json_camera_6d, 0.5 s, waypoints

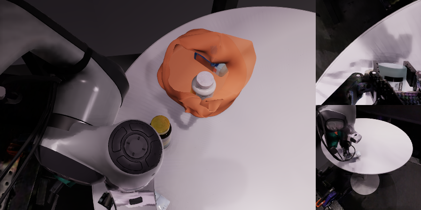R -78 163 764, -14 33 94, 51 -79 35, 43. Camera 801, 0 -41 -91
{"arm": {"position": [-0.078, 0.163, 0.764], "rotation": [-0.848, -0.527, 0.055, 0.511, -0.785, 0.350], "gripper": 0.043}}

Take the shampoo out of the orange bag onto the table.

{"arm": {"position": [-0.079, 0.175, 0.781], "rotation": [-0.841, -0.536, 0.075, 0.525, -0.775, 0.351], "gripper": 0.003}}
